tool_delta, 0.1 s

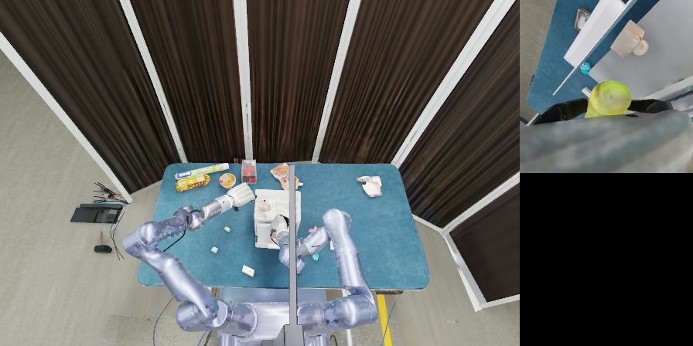R 110 1218 470, 47 88 -4, -55 33 77, 41, tips -3 92 117, -15 126 139, -22 85 85, -38 77 76, -54 79 68. L -79 1114 562, 3 100 4, 80 -5 60, 62, tips -5 84 126, 7 134 143, 19 82 84, 31 76 70, 49 80 63. Camera 1411, -1 84 54, 100 1 0

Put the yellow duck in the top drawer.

R503503510500500500511t500500500i500501500 L500500500500500500506t500501499i500500500
